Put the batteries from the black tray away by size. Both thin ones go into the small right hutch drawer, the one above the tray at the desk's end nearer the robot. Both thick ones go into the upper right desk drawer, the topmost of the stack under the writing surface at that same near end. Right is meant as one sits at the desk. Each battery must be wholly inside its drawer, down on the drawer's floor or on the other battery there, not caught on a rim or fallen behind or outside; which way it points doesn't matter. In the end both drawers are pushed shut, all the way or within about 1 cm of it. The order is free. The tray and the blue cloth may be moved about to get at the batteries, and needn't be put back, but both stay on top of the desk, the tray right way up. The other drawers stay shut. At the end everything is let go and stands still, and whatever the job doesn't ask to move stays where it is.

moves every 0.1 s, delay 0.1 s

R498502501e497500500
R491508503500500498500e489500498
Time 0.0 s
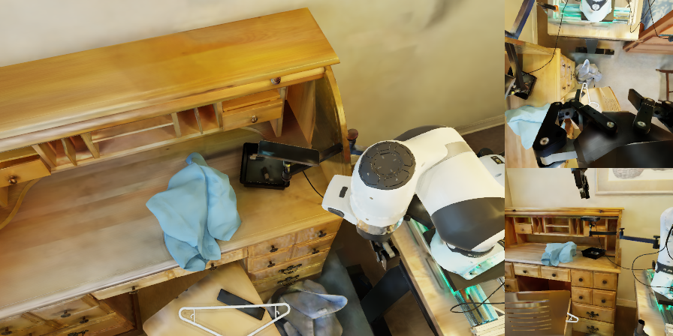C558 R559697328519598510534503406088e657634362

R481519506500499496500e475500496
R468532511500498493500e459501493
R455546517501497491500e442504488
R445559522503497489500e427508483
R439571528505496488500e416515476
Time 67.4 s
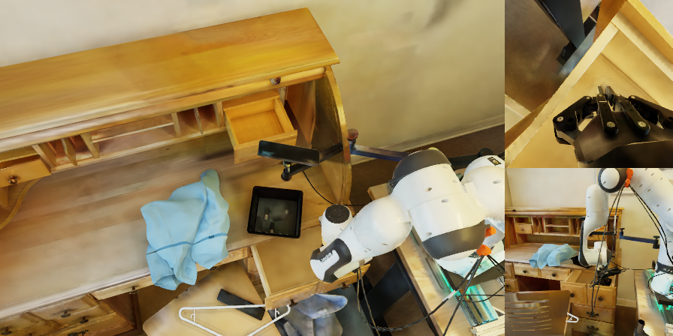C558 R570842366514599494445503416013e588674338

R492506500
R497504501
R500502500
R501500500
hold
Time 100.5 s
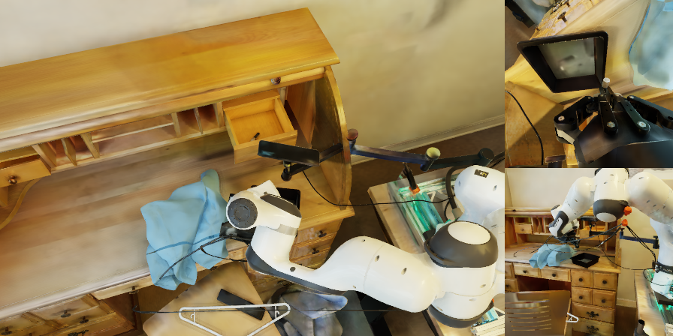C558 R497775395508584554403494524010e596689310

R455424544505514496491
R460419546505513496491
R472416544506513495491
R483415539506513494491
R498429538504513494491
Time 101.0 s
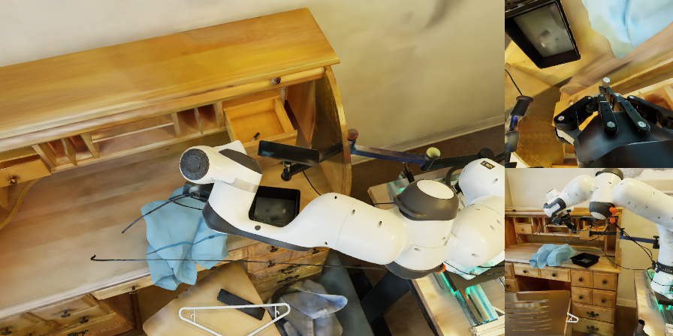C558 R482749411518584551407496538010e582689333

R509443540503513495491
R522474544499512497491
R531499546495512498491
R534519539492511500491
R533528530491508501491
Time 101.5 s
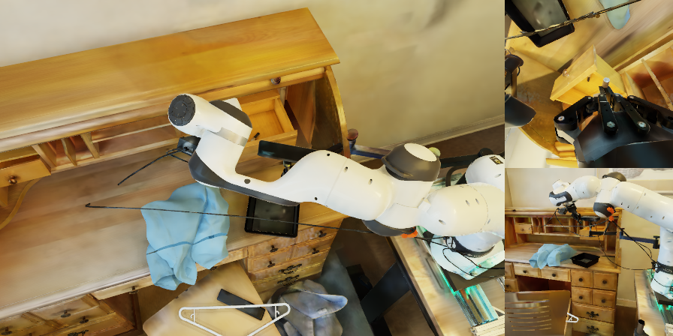C558 R486736431527584546414500550010e577689354

R527527520492506502491
R524523512493504501491
R522521507493503501491
R520519506494503501491
R519519506495502501491
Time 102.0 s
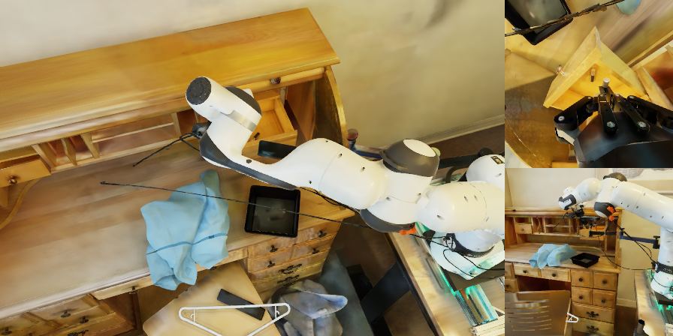C558 R494747443529588538418502557010e577689356

R518520506495502501491
R517521505496502500491
R517522506497502500491
R516521505
R515521506
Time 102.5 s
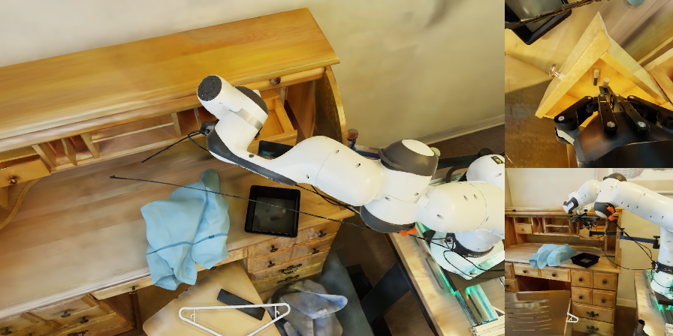C558 R499757449529589534419503559010e577690356

R512514502
R509507498
R506501496
R504498494
R504497494
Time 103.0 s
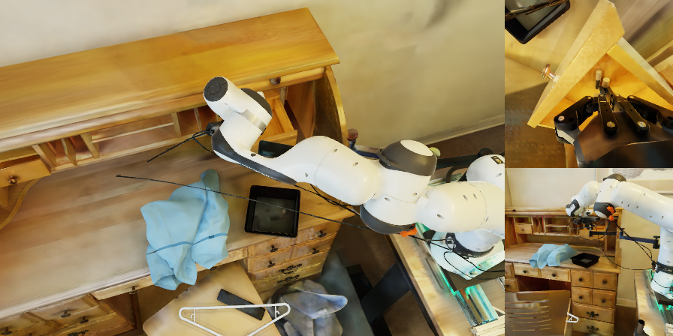C558 R501762451528590533420503559010e577690356

R504497494
R504497495
R504497496
R504496499
R504495500
R503496501
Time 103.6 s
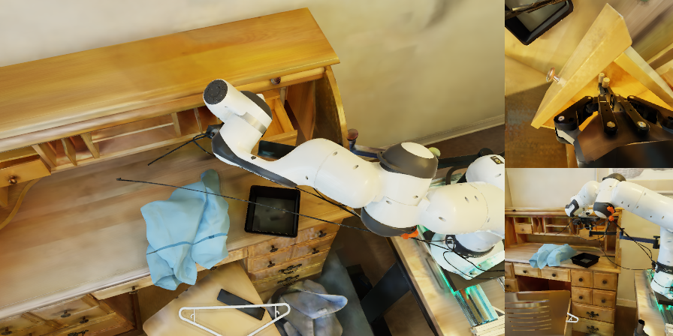C558 R502762449529590533419504559010e577690355

R501497501
R500499500
hold
hold
hold
R500500500500500499514
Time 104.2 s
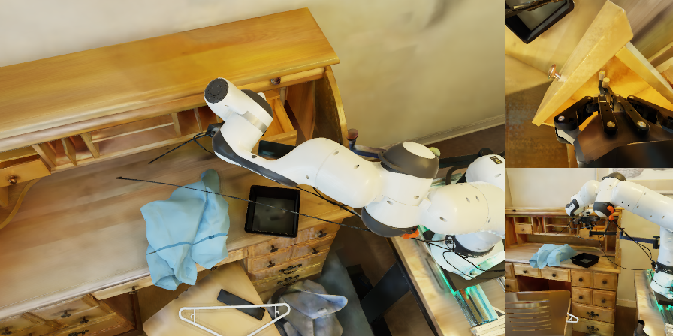C558 R502761450529590533419504559010e577689354

R500500500500500499511
R500500500500500499511
hold
hold
hold
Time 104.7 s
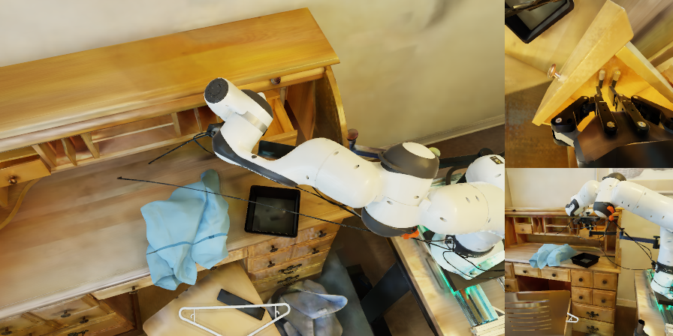C558 R502761450529590534419504559020e577689354

hold
hold
hold
hold
hold
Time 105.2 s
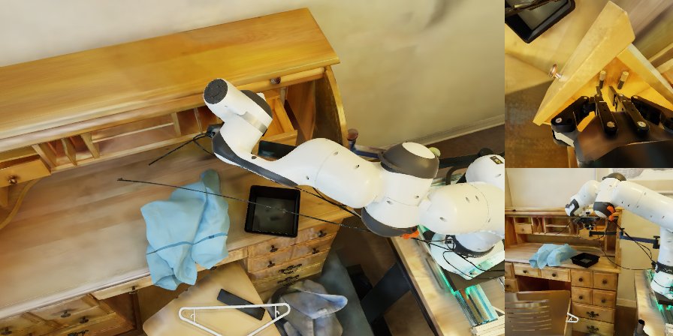C558 R502761449529589534419505559020e577689354

R498492498
R496483494500502500500
R492476488501502500500
R489471484502502500500
R486470481504501500500
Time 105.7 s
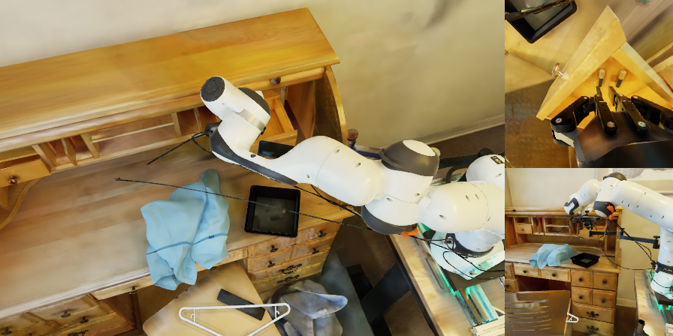C558 R501757448530589533419506559020e577689355

R485471480505501500500
R481473476507500500500
R478474471509500499500
R472478463512498498500
R466482457515497498500
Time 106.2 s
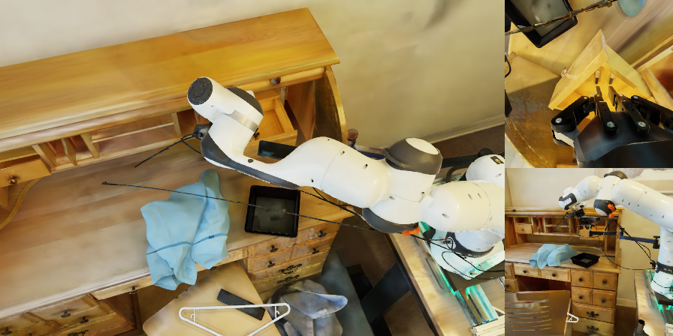C558 R494746439530588537418503558020e578688355

R464496456517496497500
R464510457519496497500
R470530463518495497500
R477545468516494497500
R492547476512494497500
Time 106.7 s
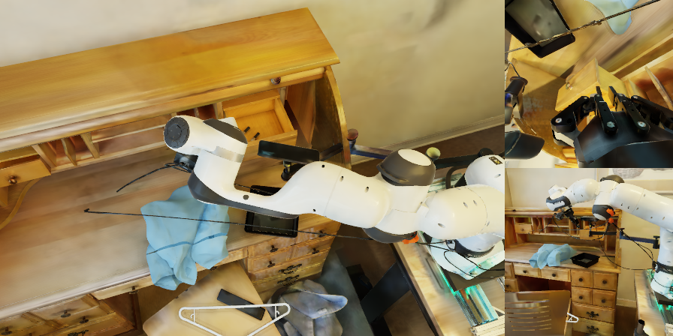C558 R483744422529581551415497553020e577693351

R503542482509494498500
R518523484505494498500
R529505483502494497500
R535488490501494496500
R538479497499494496500
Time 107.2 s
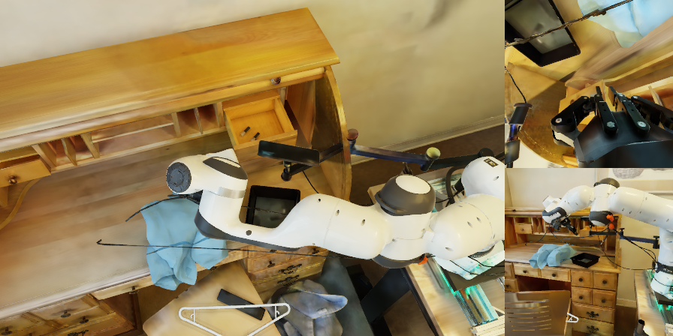C558 R484756414529576559411498546020e578697338

R531486511499495498500
R523496522499497499500
R512502532
R502503538501497500500
R491502549502496500500
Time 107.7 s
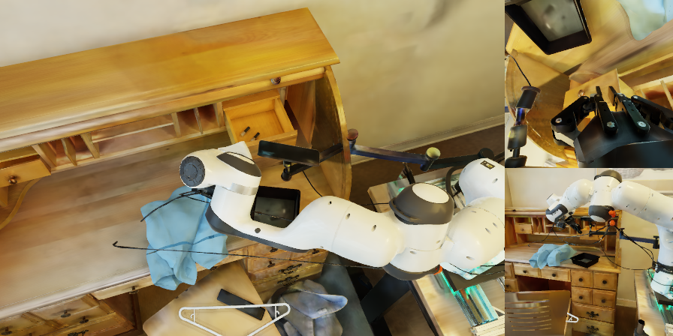C558 R492753418530575559410502544020e582693332

R483502559503496500500
R477502567504496500500
R474502573505496500500
R475502567506495499500
R476503557506495499500
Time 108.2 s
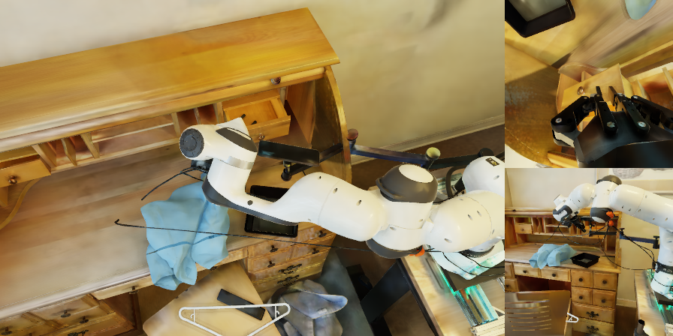C558 R489753438529575559410502543020e577695345

R479504541506495499500
R481504528505496498500
R484504519504496498500
R486504515504496498500
R487505515503496498500
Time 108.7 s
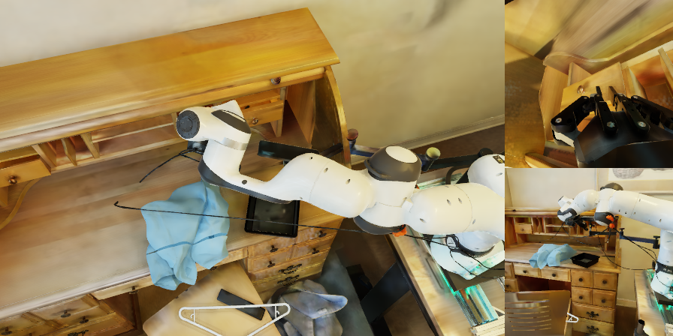C558 R485753453528574561409500542020e574700360

R489506515503497498500
R491507511503497498500
R491507510504497498500
R491507511504497499500
R491507511505496500500
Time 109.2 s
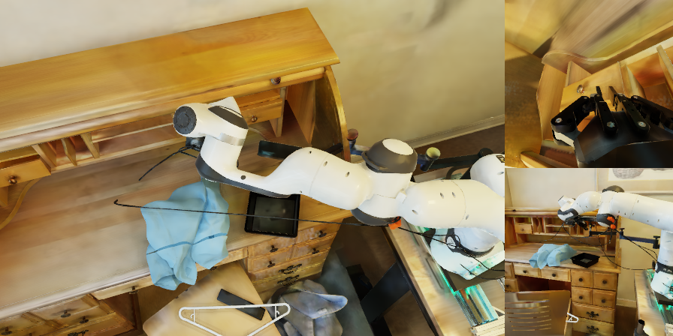C558 R484752454529574560409502542020e574702366

R491507511505496500500
R491507511505496500500e499511504
R491507511505496500500
R491507511505496500500
R492505495505496500500
R494503479505496500500
R494497454505497500540
R498491430504498500540
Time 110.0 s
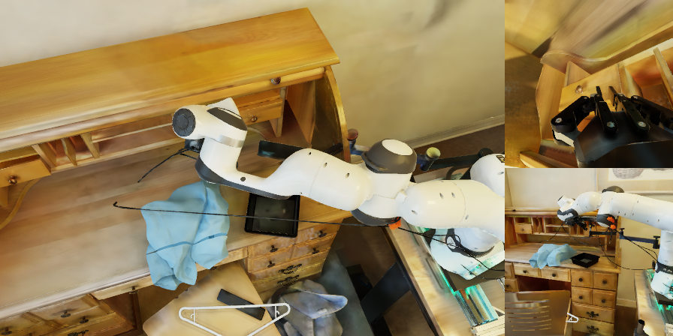C558 R483752452528574562408502540022e574702364

R499484421503499500536
R501481422502500500527
R504483439501501500518
R504486456501502500509
R505493478
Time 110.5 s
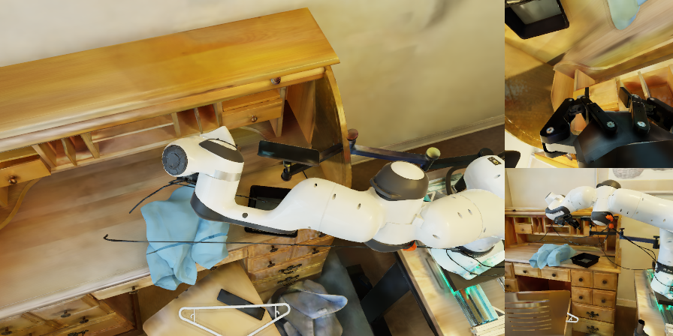C558 R480746425527572564407501537060e576698348

R505497492
R504500499
R503501500
R503502499
R502502498
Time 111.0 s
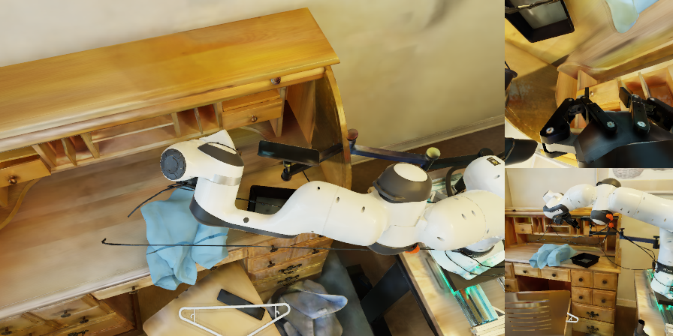C558 R480745422528572563408502538060e576697346

R502501497
R501501497
R501502498
R500502499
R499503501
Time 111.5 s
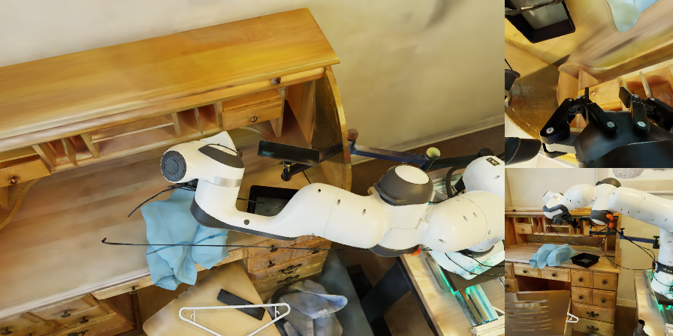C558 R481744421528572564408501539060e577697345

R498503502
R498502502
R497501501
R497501500
R497501500
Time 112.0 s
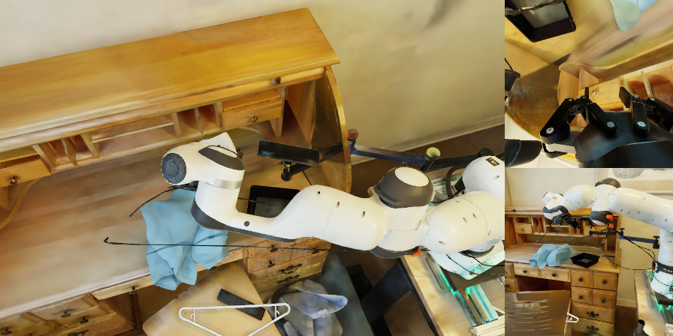C558 R482745422529571565408501540060e577698344

R497501500
R498501500
hold
hold
hold
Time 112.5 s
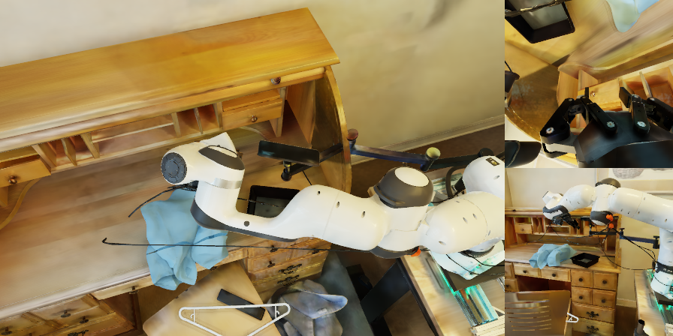C558 R481745421528571564408501539060e577698344

hold
hold
hold
hold
hold
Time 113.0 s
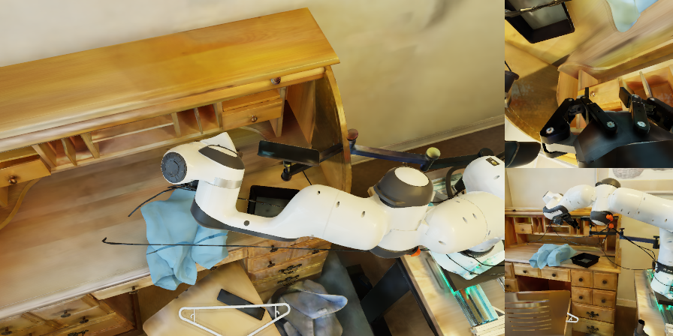C558 R481745422528571564408501539060e576698344

hold
hold
hold
hold
hold
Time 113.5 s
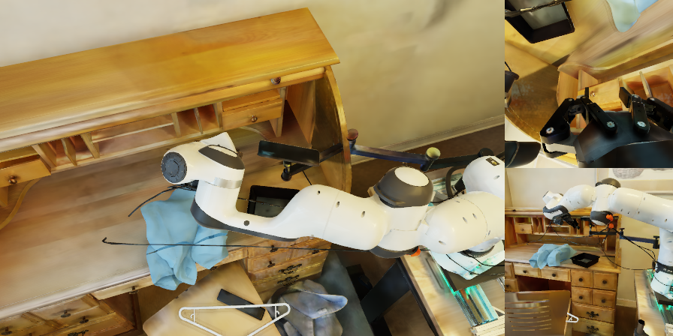C558 R481745422528571564408501539060e576698344

done
